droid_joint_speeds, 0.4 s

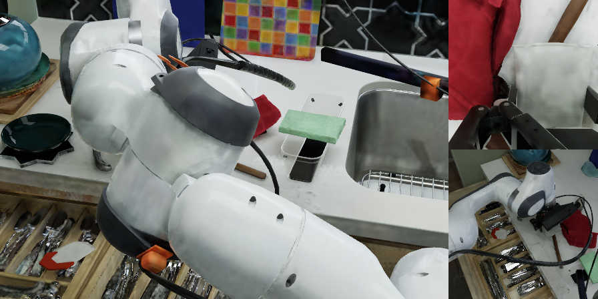R joints 18 59 -72 -86 52 111 -79, 595 -402 22, -2 -19 -98, -36 92 -17, 72. Camera -64 534 749, 42 -72 -55, -86 -50 0

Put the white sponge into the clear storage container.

[-0.22, -0.12, -0.10, 0.28, -0.12, -0.37, 0.02, 0.64]
